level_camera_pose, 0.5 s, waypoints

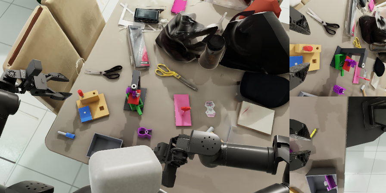R 38 1069 206, -42 91 4, -86 -41 30, 23. L -319 975 496, 72 66 24, 31 0 -95, 65. Camera 1164, 1 91 42, 100 -1 0
R510767301458591504414459530023 L420744374572566524531500405065

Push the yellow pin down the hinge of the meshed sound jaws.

R511776297473596511406477476024 L420744374572565524532500405066
